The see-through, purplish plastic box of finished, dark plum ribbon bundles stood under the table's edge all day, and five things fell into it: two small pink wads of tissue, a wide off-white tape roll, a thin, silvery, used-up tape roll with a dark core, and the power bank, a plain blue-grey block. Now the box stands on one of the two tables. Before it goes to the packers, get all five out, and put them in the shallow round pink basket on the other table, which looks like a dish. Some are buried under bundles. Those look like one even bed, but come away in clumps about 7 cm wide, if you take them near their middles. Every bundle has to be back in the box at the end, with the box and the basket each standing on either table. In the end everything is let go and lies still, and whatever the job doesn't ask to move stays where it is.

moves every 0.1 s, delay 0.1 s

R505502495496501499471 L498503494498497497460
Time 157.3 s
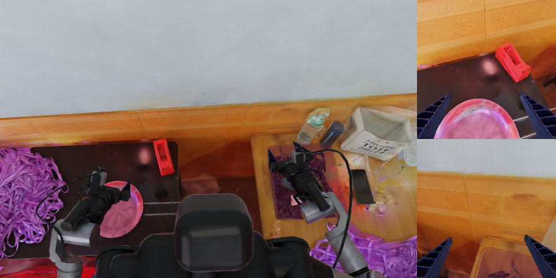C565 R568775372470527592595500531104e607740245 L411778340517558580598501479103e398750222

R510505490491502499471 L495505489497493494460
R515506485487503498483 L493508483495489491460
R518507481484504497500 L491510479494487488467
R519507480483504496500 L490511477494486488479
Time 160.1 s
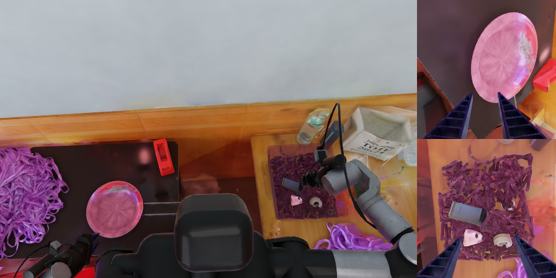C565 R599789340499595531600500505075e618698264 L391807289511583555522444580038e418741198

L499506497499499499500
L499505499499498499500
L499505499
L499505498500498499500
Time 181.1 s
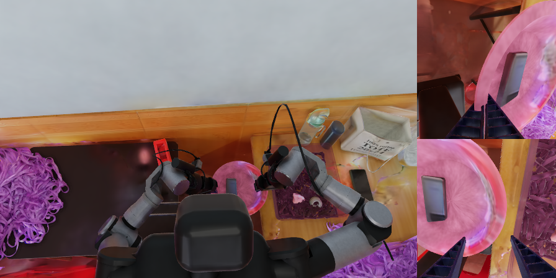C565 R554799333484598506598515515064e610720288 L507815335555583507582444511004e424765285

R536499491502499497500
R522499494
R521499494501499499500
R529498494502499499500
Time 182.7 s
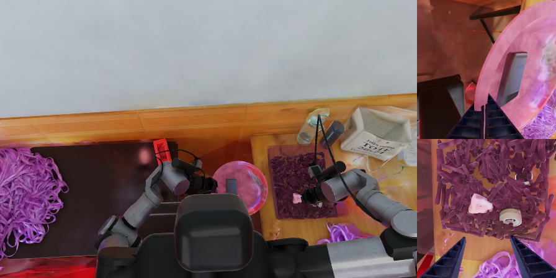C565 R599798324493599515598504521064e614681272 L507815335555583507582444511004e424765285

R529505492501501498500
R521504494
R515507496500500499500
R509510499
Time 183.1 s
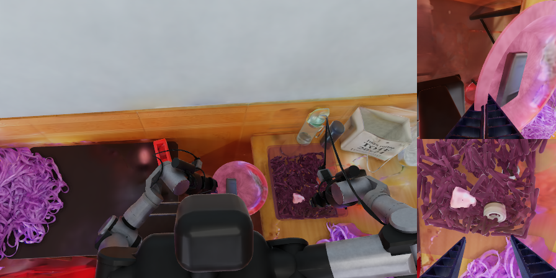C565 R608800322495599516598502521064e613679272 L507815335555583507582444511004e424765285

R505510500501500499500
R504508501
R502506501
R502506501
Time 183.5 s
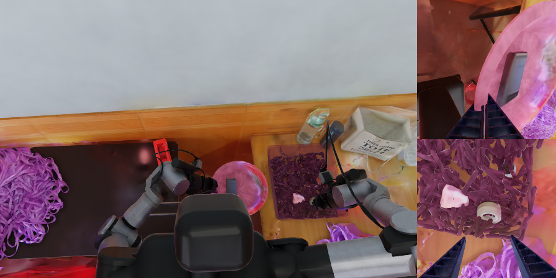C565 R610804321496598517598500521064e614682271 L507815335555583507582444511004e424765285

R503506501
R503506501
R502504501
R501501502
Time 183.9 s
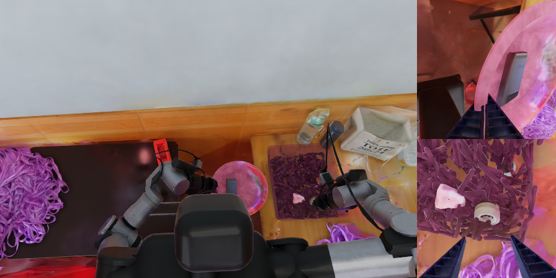C565 R611807321496598517598500521064e615685271 L507815335555583507582444511004e424765285

hold
R500499502
R499499501
R499499501
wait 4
R499509504499501499500
R498516507
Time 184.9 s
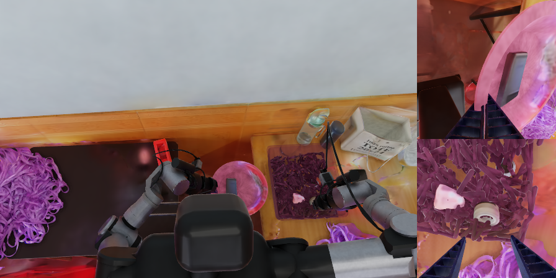C565 R611808321497599516598500521064e616687270 L507815335555583507582444511004e424765285

R497513508499501500500
R500510506
R500511506
R500511503499501500500
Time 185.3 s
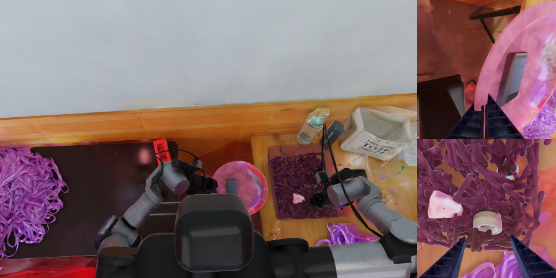C565 R610813324497599515598500520064e618697269 L507815335555583507582444511004e424765285

R500509501
R501508501
R501508501
R500508501499501500500
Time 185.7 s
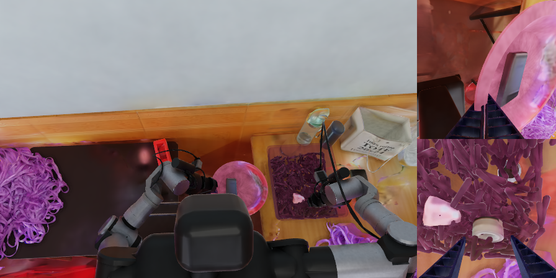C565 R610816325497599515598500520064e618702269 L507815335555583507582444511004e424765285

R500508501
R501506500
R501503498
R501501498
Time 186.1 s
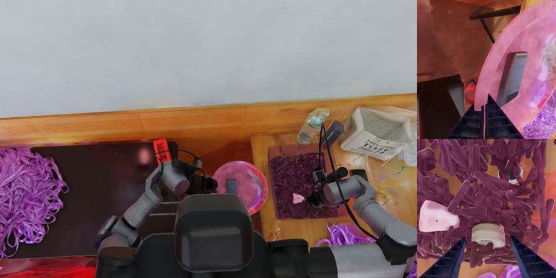C565 R610818326497599514598500519064e618706269 L507815335555583507582444511004e424765285

R501501498
R501501498
R501501498
hold
R501503499
R500505499
R500507499
R501507499
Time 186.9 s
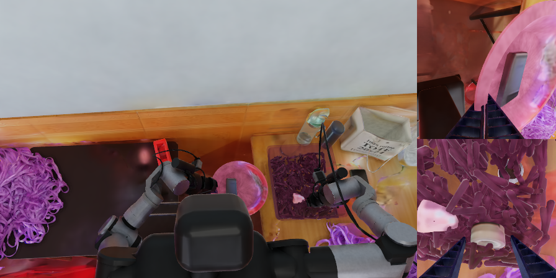C565 R610820326497599514598500519064e618707269 L507815335555583507582444511004e424765285

R501507499
R501508498
R501505498
R500500500
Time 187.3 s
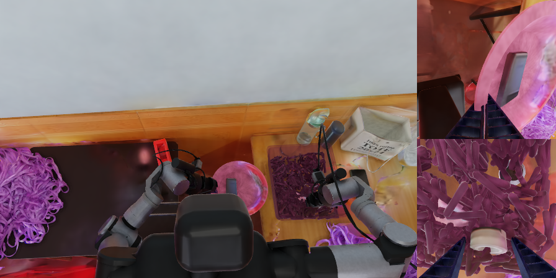C565 R610822326497599515598500519064e618709269 L507815335555583507582444511004e424765285

R500500500
hold
hold
hold
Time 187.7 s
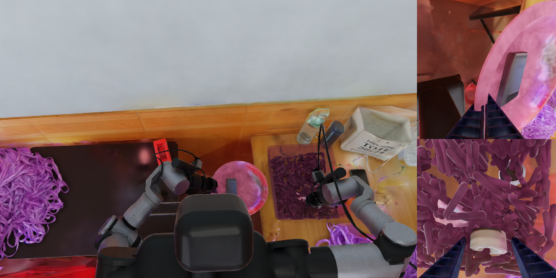C565 R610822326497599514598500519064e618709270 L507815335555583507582444511004e424765285

hold
R500501499501500500460
R500501499501500500460
R499500499500500500460
R500499501500500500460
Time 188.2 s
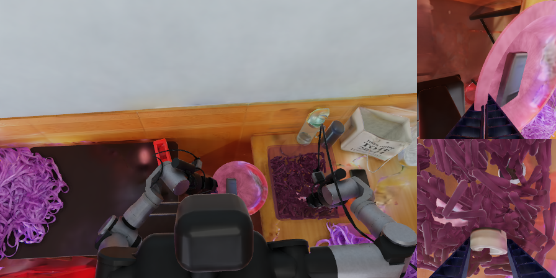C565 R610822326497599514598500519048e618709269 L507815335555583507582444511004e424765285

R500499501500500500460
R500500501500500500460
R500494500
R500489499
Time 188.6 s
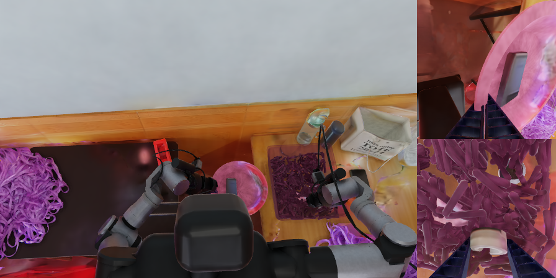C565 R610822326498599514598500519048e618708269 L507815335555583507582444511004e424765285

R500478498
R499471498
R500466498
R500464496
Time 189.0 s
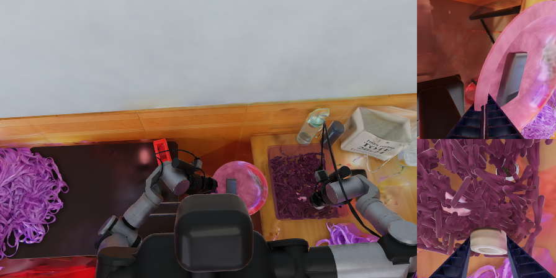C565 R611813325498599514598500518048e618699269 L507815335555583507582444511004e424765285

R500478498
R500493499
hold
hold
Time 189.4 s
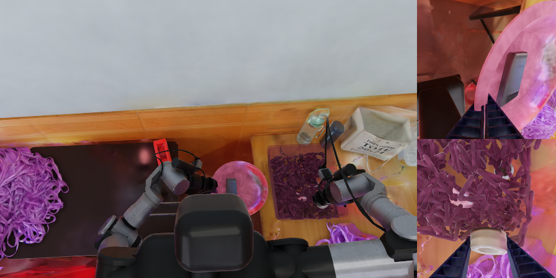C565 R611805324498599514598500519048e616688270 L507815335555583507582444511004e424765285

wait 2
R492490503500500501490
R486480504
R476485509500500502490
R468495512499499503490
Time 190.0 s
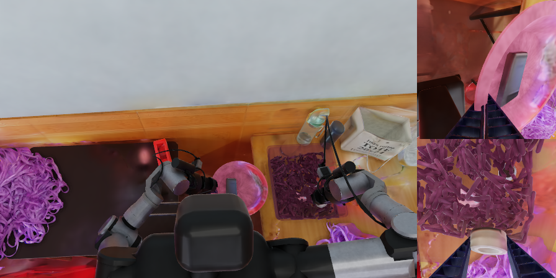C565 R607801324497599513598501518048e615686271 L507815335555583507582444511004e424765285

R463498514499499503490
R475497512
R475498512500500502490
R471499512498500503490
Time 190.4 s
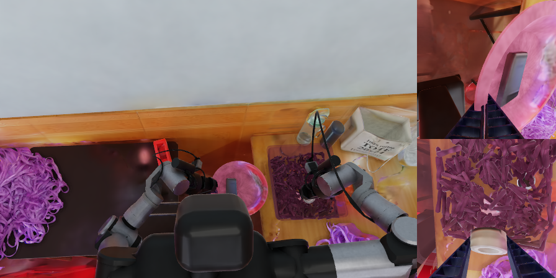C565 R595800328494599512598504518048e617695272 L507815335555583507582444511004e424765285

R463499515499500504490
R477499511
R477499509499499501490
R471500510499500501490
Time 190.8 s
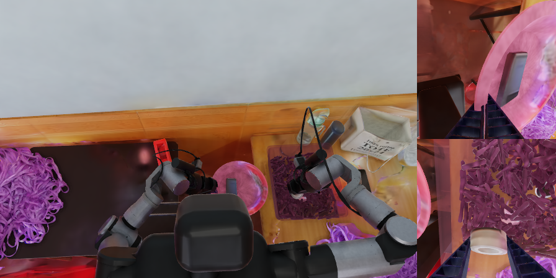C565 R584800332490599510598508518048e617706275 L507815335555583507582444511004e424765285

R464500513499500503490
R476500509
R478500510499500502490
R472500511
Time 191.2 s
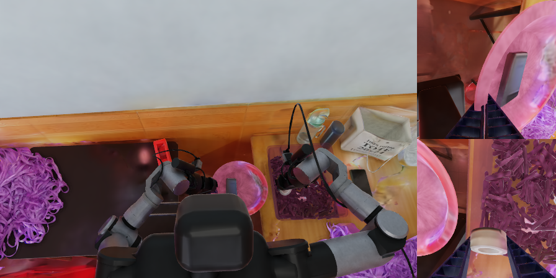C565 R572800336487599508598511518048e614715282 L507815335555583507582444511004e424765285

R465499513499500502490
R477499509
R479500509499500502490
R472501511498501502490
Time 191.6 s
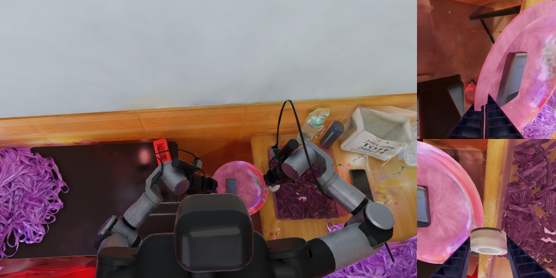C565 R561800340485599507597514517048e609721289 L507815335555583507582444511004e424765285

R465500513498501502490
R478500509
R479504509499500501490
R474509510499500502490
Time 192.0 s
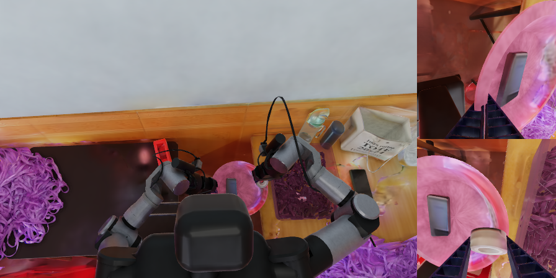C565 R550800344482598505597517516048e603727296 L507815335555583507582444511004e424765285

R471510510499500502490
R481514507
R488517505499500501490
R492517503
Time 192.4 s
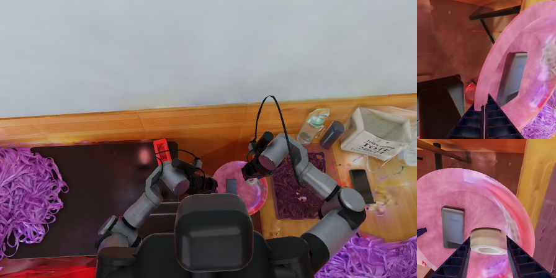C565 R540805347480598504597519516048e597732301 L507815335555583507582444511004e424765285

R494513503
R495510501
R496508501
R497508502e494508500
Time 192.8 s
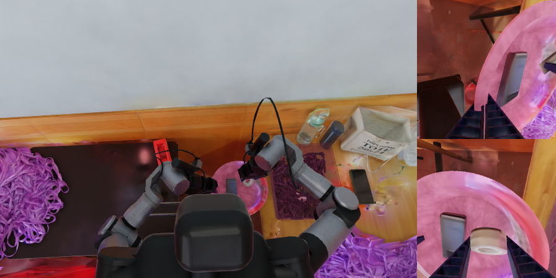C565 R538810347479598503597520516048e594735302 L507815335555583507582444511004e424765285

R497508502e494508500
R497507501
R498506501499501500490
R499505500
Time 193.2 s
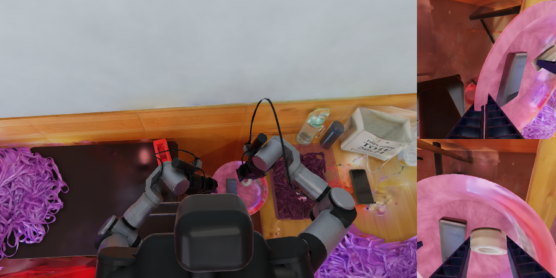C565 R536813348479598503597520516048e592737302 L507815335555583507582444511004e424765285

R500503500500500500514
R499501500500500500510
R500501500500500500508
hold
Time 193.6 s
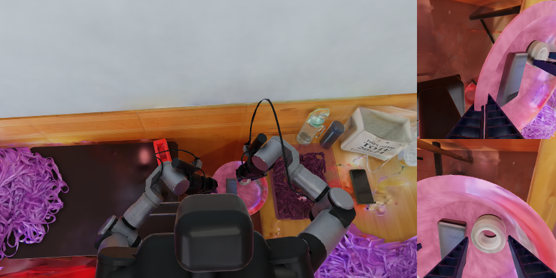C565 R536814348479598503597521515057e592737302 L507815335555583507582444511004e424765285

hold
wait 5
R504490499500498500500
R508479498501495499500
R516468498502491498500
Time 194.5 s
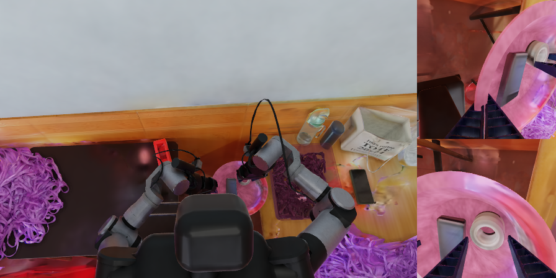C565 R537812347479598502596520517057e593736302 L507815335555583507582444511004e424765285

R521463496503488498500
R529475494503486497500
R533489492503485497500
R524498492502490498500
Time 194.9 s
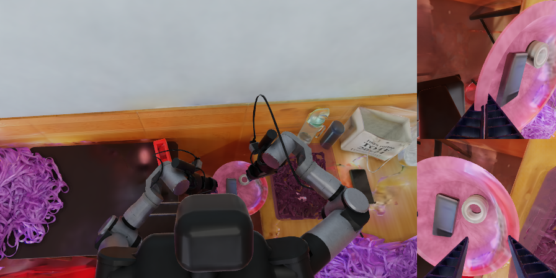C565 R547801345482598502592516536057e600728300 L507815335555583507582444511004e424765285

R524499494502490498500
R529499492503486498500
R525498494502490498500
R523498493502490498500
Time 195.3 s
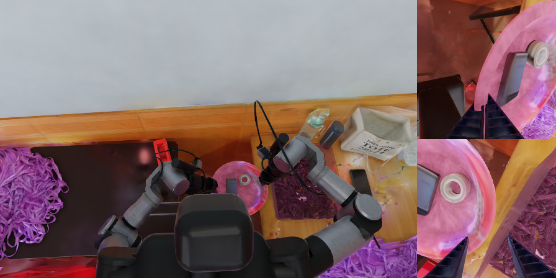C565 R559801342486599502585511551057e606724294 L507815335555583507582444511004e424765285

R529498492503487497500
R525499492502490498500
R523499492501490498500
R529499492502487497500
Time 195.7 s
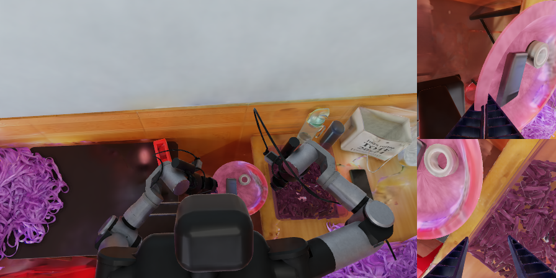C565 R569801340488599503576507565057e610719288 L507815335555583507582444511004e424765285

R524499494502490498500
R524499493502490498500
R530498492503486498500
R525498492502490498500
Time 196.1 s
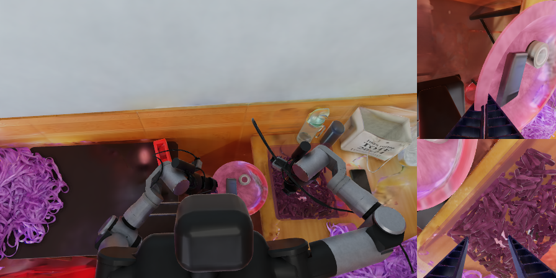C565 R580801337491599504563502577057e614713282 L507815335555583507582444511004e424765285

R522499493501491498500
R521500494502489498500
R523500494502491497500
R514499495501494499500
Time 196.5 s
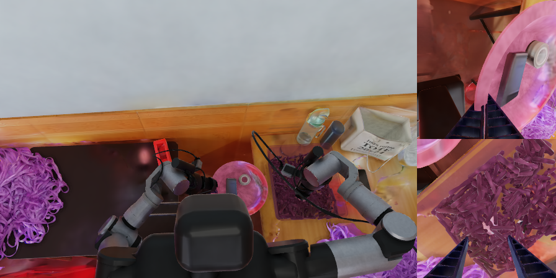C565 R590801334494600506551498586057e616706277 L507815335555583507582444511004e424765285

R508504497501496500500
R507508499501497499500
R507509499
R504508499500498500500
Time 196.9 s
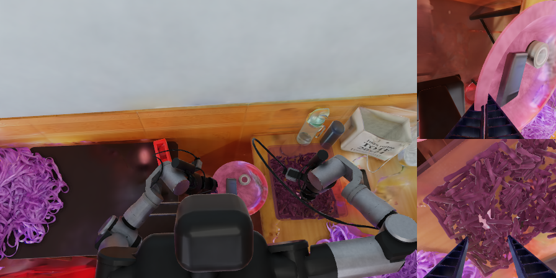C565 R594803333494600507545496589057e617704275 L507815335555583507582444511004e424765285

R504507499
R504506499500498499500
R504506499
R503506499500498500500
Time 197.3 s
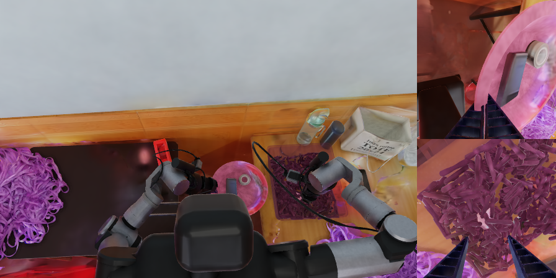C565 R596806333495600507543496590057e617705275 L507815335555583507582444511004e424765285

R502504499
R501502499
hold
hold
